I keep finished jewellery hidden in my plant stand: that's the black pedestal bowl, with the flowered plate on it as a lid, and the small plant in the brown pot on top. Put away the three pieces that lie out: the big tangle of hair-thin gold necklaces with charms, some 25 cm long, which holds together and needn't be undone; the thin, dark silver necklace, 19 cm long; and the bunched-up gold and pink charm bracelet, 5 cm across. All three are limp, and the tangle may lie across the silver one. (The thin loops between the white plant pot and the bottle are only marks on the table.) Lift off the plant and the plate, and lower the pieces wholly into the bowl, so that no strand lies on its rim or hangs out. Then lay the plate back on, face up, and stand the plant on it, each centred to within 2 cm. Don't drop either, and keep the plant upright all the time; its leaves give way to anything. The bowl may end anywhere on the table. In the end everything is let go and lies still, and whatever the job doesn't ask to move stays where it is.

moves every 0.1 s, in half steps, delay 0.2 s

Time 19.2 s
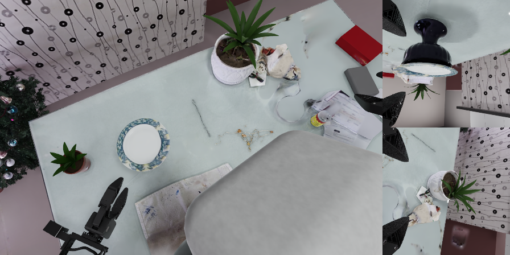C572 R614629324448559562577500564093e632640228 L453677265533529590510404527093e458624140

L502502507498500500488
L505504514498500500488
L507502520500500500475
L507504522500500500480
L507504522500500500471
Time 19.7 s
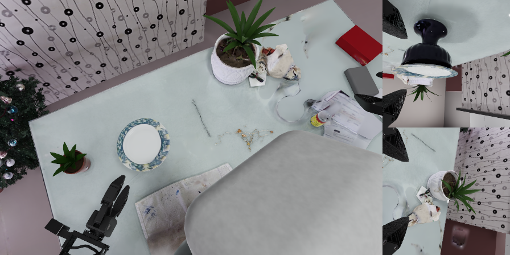C572 R614629324448559562577500564093e632640228 L454678267533530589510405528080e458625141

L507504522502500500479
L509506525502500499475
L509506525500500498483
L506506520500500500489
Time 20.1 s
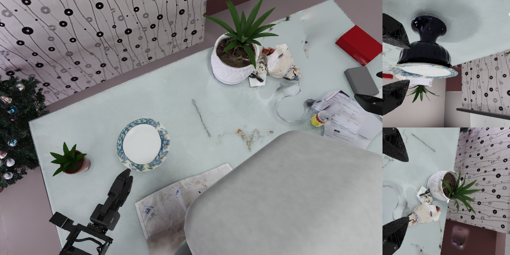C572 R614629324448559562577500564093e632640228 L455679272533529590510404527050e458628143

L506504518500500500495
L504506517
L503502513
L501500506500500500462
